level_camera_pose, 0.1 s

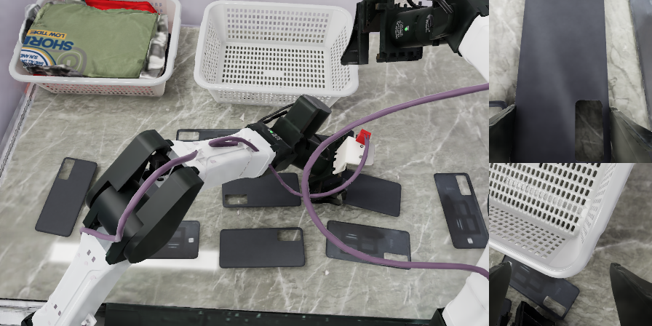R 234 519 500, -40 69 60, 92 25 31, 86. L 203 676 300, 85 49 -19, -22 1 -97, 76. Camera 702, 0 89 46, 100 0 0
R558630375460569560592525531086 L551669325585549481478501403076

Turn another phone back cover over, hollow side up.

R563631361444570544583546532086 L552652329592536487477525406063
